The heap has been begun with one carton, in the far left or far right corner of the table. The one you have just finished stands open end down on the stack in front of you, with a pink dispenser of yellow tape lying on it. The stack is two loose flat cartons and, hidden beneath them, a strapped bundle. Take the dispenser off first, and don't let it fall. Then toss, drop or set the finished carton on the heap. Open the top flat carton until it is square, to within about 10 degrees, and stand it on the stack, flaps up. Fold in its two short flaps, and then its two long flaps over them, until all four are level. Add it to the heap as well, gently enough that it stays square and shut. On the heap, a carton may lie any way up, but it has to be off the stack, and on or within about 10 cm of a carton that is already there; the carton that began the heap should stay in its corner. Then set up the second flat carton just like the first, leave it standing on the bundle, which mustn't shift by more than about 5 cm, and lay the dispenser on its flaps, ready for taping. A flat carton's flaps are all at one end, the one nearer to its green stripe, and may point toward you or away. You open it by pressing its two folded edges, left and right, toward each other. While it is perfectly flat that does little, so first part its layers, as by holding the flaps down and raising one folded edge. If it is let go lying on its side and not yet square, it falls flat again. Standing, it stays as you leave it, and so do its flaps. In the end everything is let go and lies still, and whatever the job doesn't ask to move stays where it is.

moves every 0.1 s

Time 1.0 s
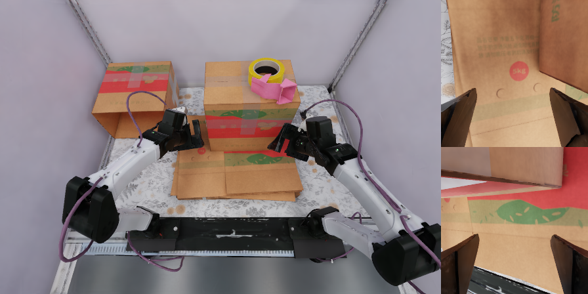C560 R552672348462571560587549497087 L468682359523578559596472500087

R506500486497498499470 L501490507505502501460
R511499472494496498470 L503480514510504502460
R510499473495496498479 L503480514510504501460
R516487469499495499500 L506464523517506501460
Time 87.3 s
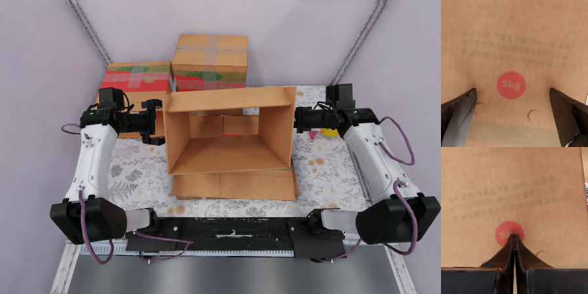C560 R542639356423554535499554416000 L464637352573556539499444583087

R495486476473490507500 L527487490469506488500
R495487476472491508500 L527489491469505488500
R494488478472491508500 L527492491468504489500
R495488480472492509500 L527493490468504489500
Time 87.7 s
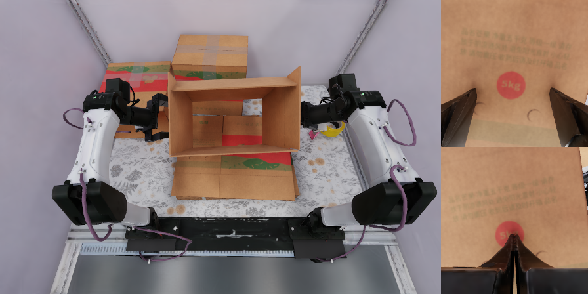C560 R545637356425562523500535406000 L467635352575561525499463593087

R495490483475492509500 L528495491468504489500
R495492484478493509500 L528498492467503488500
R495495486480494509500 L528501493468503489500
R495496488482495509500 L528502495469503489500
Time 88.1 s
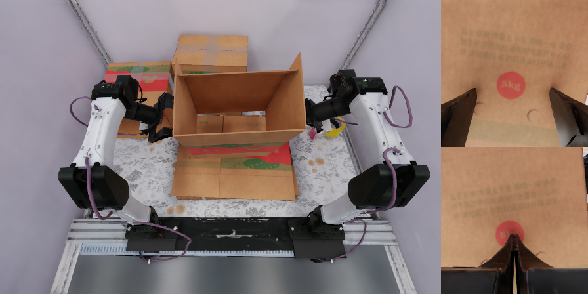C560 R549638356426566512500518402000 L470637353577563510499485599087

R492504491483495509500 L525509496473503489500
R489513493483496509500 L522516496476502490500
R487519494483496508500 L519520496479502491500
R487522495483496507500 L518523497479501491500
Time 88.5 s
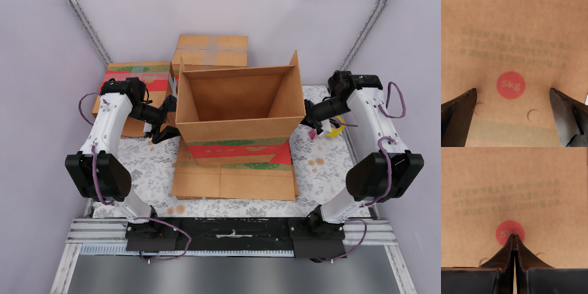C560 R550642357426567506500509400000 L471641354577564502499497600087

R488522498483496506500 L517523503482501492500
R488521501485497505500 L515521507484501493500
R489519503486497504500 L514518510487501495500
R489516504488496503500 L513517511489501496500
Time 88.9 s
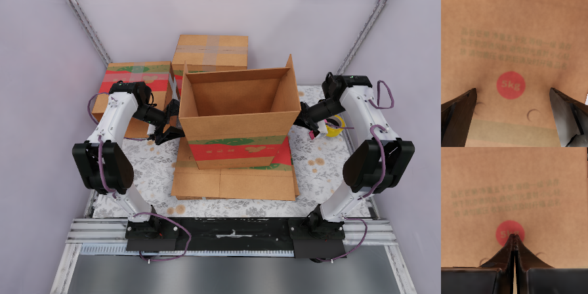C560 R550650361426567499499498400000 L472649358577564496500507600087

R495513502492497500500 L507513507492501499500
R501512498494497498500 L500513503494501502500
R508511493497497496500 L493511497495501504500
R513510493499497495500 L488510495496501505500
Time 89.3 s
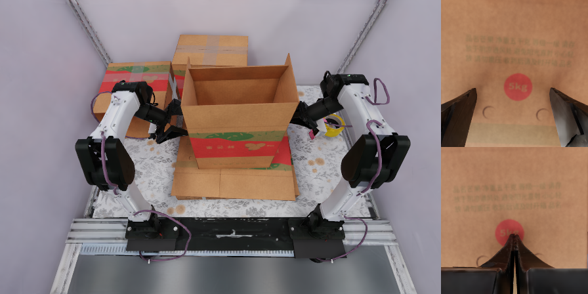C560 R551652363427568498501498400000 L472652360576565496500506600087

R514509493499497495500 L487509494496501505500
R515506494500498496500 L486506495495500504500
R513504493500499497500 L488504496495500503500
R511501493 L490501496495500502500
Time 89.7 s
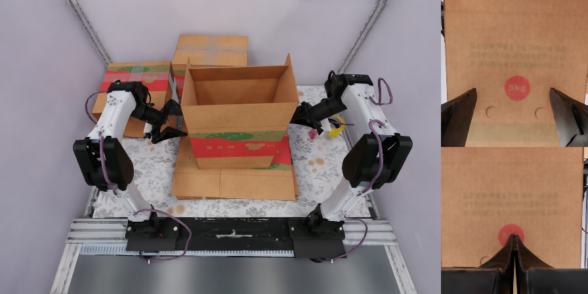C560 R555654364430571500501501400000 L467653360573568498500504600087

R510500492500499498500 L491502496494500502500
R509499492 L491502496494499501500
R509498492500499499500 L491503497494499501500
R508497492500499499500 L493504497493499501500
